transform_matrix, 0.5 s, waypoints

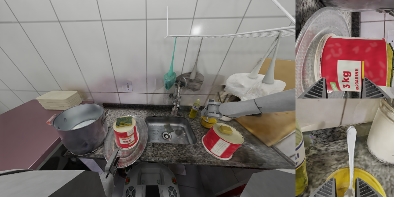R 438 -506 246, 57 -47 -67, -48 -86 19, 30. L 108 203 249, 95 -4 -30, 30 -2 95, 55. Base. Camera -111 26 774, 84 0 -54, 0 -100 -1
right matrix: 0.663 -0.480 0.574 0.438 -0.208 -0.855 -0.474 -0.506 0.719 0.195 -0.667 0.246; gripper: 0.030
left matrix: 0.047 0.299 0.953 0.108 0.999 -0.016 -0.045 0.203 0.002 0.954 -0.299 0.249; gripper: 0.055
base: 0.000 0.000 0.000

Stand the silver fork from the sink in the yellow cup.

right matrix: 0.730 -0.408 0.548 0.436 -0.248 -0.906 -0.344 -0.461 0.637 0.115 -0.763 0.264; gripper: 0.070
left matrix: 0.046 0.304 0.952 0.108 0.999 -0.013 -0.044 0.203 -0.001 0.953 -0.304 0.248; gripper: 0.056
